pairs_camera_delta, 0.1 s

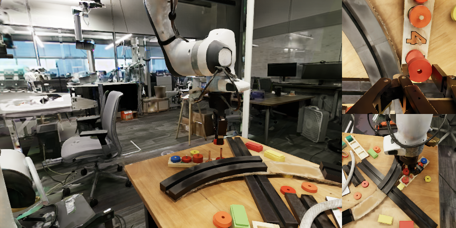R 165 87 642, 3 97 24, 8 -24 97, 35. Camera 338, -3 -97 -23

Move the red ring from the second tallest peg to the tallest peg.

position x=+13 y=+10 z=+9 rotation rx=-0.5 ry=+0.2 rz=+0.1 grip=-9
